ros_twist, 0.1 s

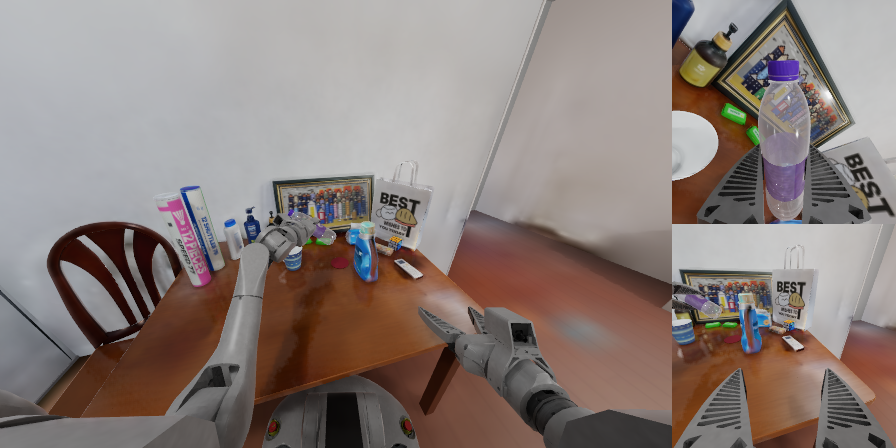R 207 -268 167, 92 -2 -39, -2 -100 1, 119. L 609 115 202, 92 -21 -34, 16 -59 79, 67. Base. Camera -123 24 592, 89 -1 -46, -1 -100 1

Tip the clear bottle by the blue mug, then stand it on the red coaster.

right_twist: {linear: {x: 0.000, y: 0.000, z: 0.000}, angular: {x: 0.00, y: 0.00, z: 0.00}}
right_gripper: {position: 0.119}
left_twist: {linear: {x: 0.003, y: 0.019, z: 0.007}, angular: {x: 1.42, y: -0.40, z: -0.46}}
left_gripper: {position: 0.056}
cmd_vel: {linear: {x: 0.000, y: 0.000}, angular: {z: 0.00}}
